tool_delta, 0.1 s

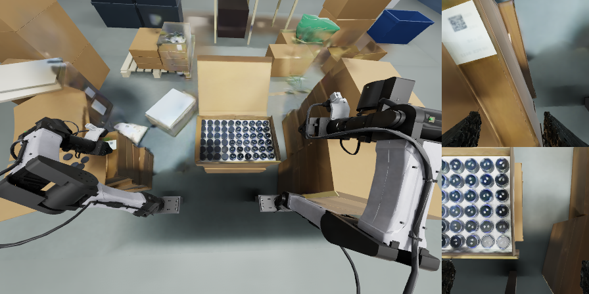R 348 418 221, -3 90 43, 100 4 1, 94. L -584 615 202, -6 99 12, 99 7 -10, 49. Camera 752, 1 94 34, 100 -1 0

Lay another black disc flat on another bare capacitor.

R500500500500500500500 L480468498496499497501
